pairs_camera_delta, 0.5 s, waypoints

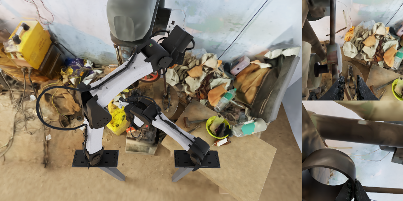R -105 -48 1135, 11 -86 51, -10 -52 -85, 5. L 93 -208 715, 22 -39 90, 96 23 -13, 16. Camera 1338, 0 -51 -86

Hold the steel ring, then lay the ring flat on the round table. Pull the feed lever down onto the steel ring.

R: position x=-1 y=+3 z=+4 rotation rx=-1.6 ry=+6.6 rz=-3.4 grip=-5 | L: grip=-1
